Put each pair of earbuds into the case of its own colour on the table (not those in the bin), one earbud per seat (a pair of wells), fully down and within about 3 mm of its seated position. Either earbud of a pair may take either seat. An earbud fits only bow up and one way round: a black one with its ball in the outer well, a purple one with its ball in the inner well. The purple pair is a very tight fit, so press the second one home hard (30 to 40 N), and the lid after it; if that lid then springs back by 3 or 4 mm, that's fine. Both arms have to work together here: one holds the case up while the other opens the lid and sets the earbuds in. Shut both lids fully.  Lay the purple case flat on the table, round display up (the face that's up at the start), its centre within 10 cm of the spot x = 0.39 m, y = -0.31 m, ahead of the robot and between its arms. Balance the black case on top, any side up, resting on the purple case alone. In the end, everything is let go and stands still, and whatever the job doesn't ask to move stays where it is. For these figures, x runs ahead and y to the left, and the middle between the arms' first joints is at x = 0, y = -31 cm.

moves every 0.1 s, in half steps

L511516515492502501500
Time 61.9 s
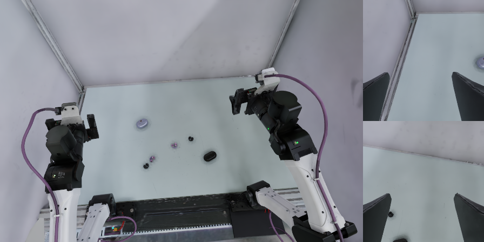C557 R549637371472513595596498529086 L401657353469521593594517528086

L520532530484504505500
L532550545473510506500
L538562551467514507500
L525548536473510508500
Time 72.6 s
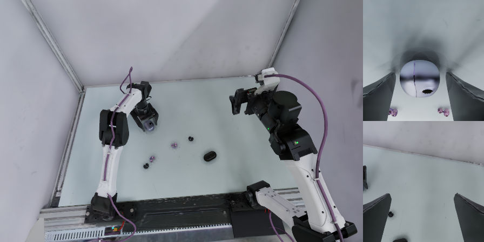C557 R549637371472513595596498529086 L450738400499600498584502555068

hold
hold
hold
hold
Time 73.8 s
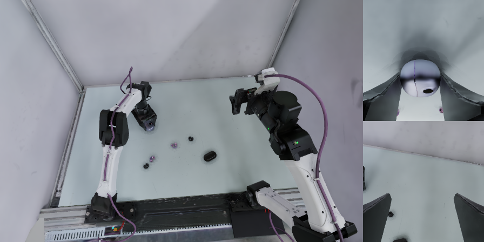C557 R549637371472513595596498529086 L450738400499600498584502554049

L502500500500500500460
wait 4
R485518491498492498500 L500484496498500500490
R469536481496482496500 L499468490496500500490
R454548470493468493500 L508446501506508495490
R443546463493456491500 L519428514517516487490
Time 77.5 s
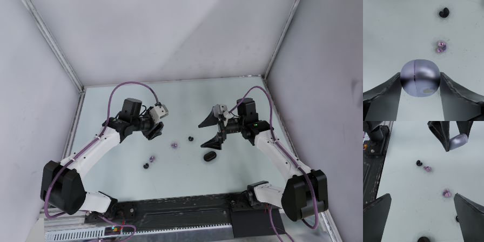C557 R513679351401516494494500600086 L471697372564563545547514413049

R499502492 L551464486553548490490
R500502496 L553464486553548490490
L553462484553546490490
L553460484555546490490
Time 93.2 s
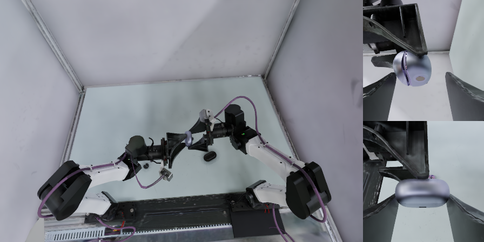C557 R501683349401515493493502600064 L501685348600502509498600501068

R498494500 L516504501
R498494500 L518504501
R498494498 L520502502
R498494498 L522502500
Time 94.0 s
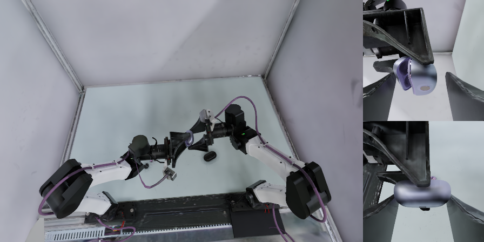C557 R501682348401514491491501600064 L504682348600501509499600502068

L516508503
R502500506 L512506503
R502500506 L508504505
R502500506 L505502506
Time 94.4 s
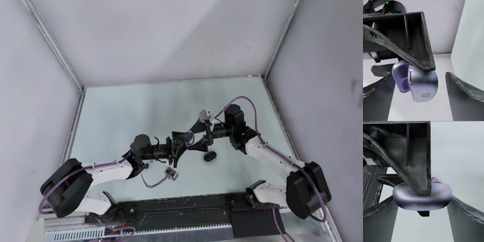C557 R501682348401514491491501600064 L506682347600502508498600501068

R503500506 L498502506498500502518
R502500506 L492502505500500502518
R502502506 L492498505500500500513
R504504504 L494488502
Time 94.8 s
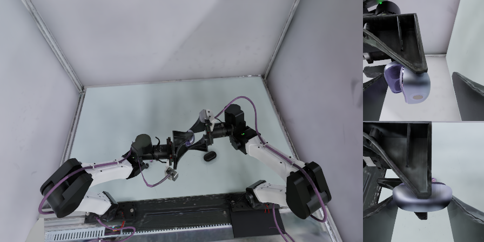C557 R501682348401513491491500600064 L506684347600504508496600498086

R504504504 L494486503506500497500
R504504504 L494486503506500497500
R504504504 L494486503506500497500
R502504504 L494488503506500497500
R502504502 L496488504506500497500
R502504502 L496488504506498497500
R502504502 L498488502506498497500
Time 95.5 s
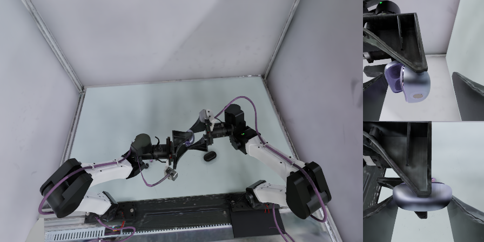C557 R501682348401513491491500600064 L506684347600504507496600498086

R502504500 L498488502504498496500
R502504500 L498488502504498496500
L498488502
L500488502
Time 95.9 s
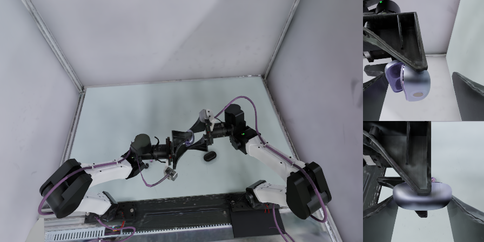C557 R501682348401514492492500600064 L505684347600504508496600498086

L500490500
R500504500 L502490500
R500504500 L500492500
L502492500
L502492500
L502492500
L502492500
L500494500
L500494500
L500494500
L502494500
L500494500
L484488501
L466484499
L450480496
R500504498 L444478493
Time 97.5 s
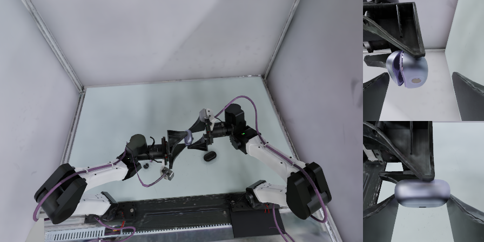C557 R501681348401513492492500600064 L500684348599505512496600497086

R500508498 L447478488504506498500
R500510498 L449480484506510497500
R500510498 L463498483506512497481
R500510498 L477514482506512497481
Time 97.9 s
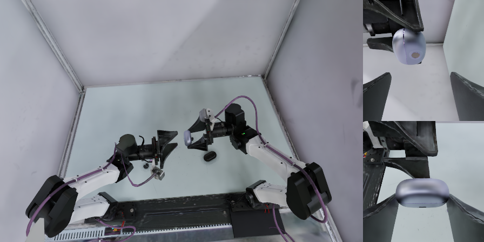C557 R501681348401513492492499600064 L491685348599505513495600494075

R500510498 L493510481508512497486
R500510498 L511496487512512495500
R500510498 L522482496515510493500
R500510498 L528478498517508493500
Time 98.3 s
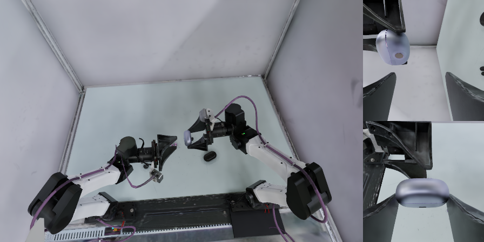C557 R501681348401513492492499600064 L491690347599508511493599491068

R500508498 L530476498517506491500
R502508498 L524466498517506491500
R502508498 L522462502517504489500
R502508498 L522460504517504491500
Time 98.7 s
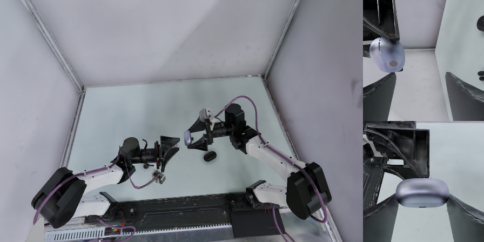C557 R501681348401513492492499600064 L493692346599508509493599492068

R500508498 L528460504517504491500
R500506498 L528460506515504491500
R500504498 L523456508517502489500
L517452509517502489500
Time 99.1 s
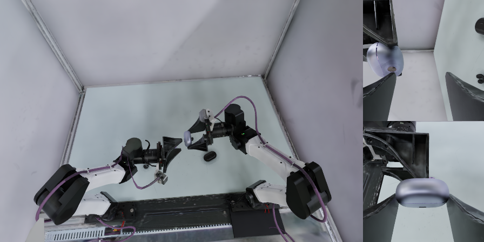C557 R501682348401514492492500600064 L495693346599509509492599491068

L513452507517502489500
L514452505517504489500
L514452505517504489500
L514452505517504489500
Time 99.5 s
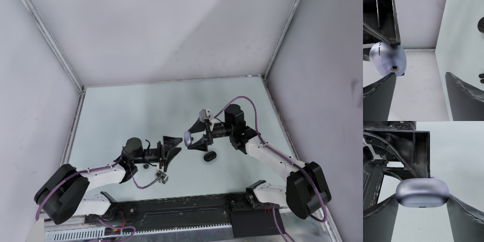C557 R501682348401514492492501600064 L496691347599507510493600493068

L512458503515504491500
L506474500511504493500
L502490498506502497500
hold
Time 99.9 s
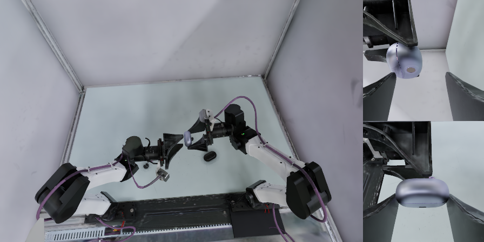C557 R501682348401514492492501600064 L497687348599503510497600499068

L500502496
L500504496
L500504496
L500504496
L500504498
L500504498
L498504498
L498504498
L498504498
L500504498
L502506498
L504506496498502502500
L506506498
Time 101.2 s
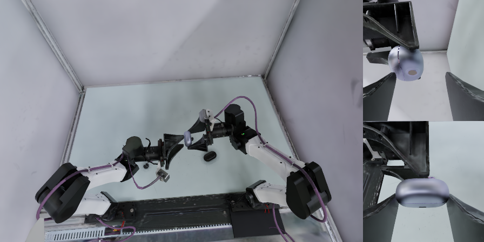C557 R501682348401514492492501600064 L498686347600502508498600500068

L508506501
L510506501
L510504503
L511504507
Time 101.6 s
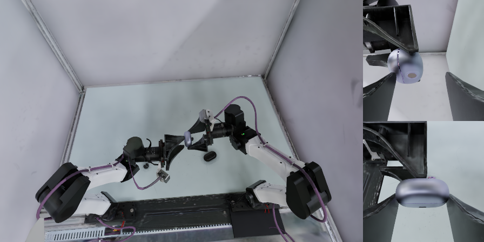C557 R501682348401514492492501600064 L498687346600503507497600500068

L513502507
L515502507
R500496500 L513504507
R500494502 L509508507
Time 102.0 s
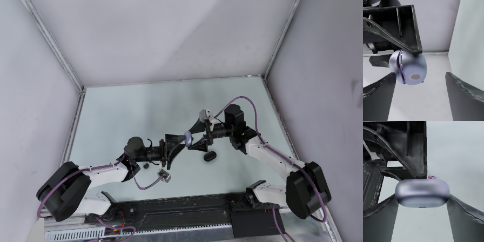C557 R501683348401514492492501600064 L499686347600502508498600501068

R500494502 L507510507
R500494502 L508510505496498504500
R500494500 L508510505496498504500
R500494500 L508510505496498504500
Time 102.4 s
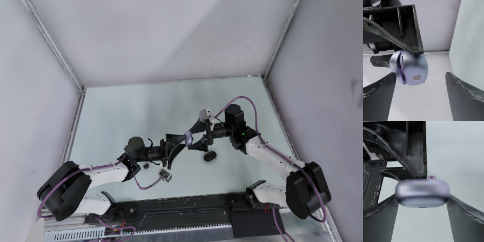C557 R501683348401514492492502600064 L500685347600501508498600502068

R498494500 L504512504496500504500
R498494500 L502514502494500505500
R498494502 L500516500494500505500
R498494500 L498516500494500505500
